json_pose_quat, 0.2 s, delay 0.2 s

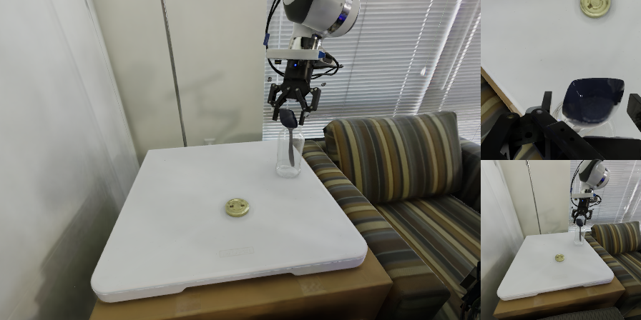R 708 -55 193, -12 40 -91, 97 23 -3, 77. Camera 323 462 436, 65 -57 -50, -67 -75 -2
{"arm": {"position": [0.708, -0.055, 0.193], "rotation": [0.176, -0.609, -0.764, -0.121], "gripper": 0.077}}

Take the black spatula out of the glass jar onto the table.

{"arm": {"position": [0.707, -0.054, 0.188], "rotation": [0.163, -0.605, -0.769, -0.123], "gripper": 0.023}}
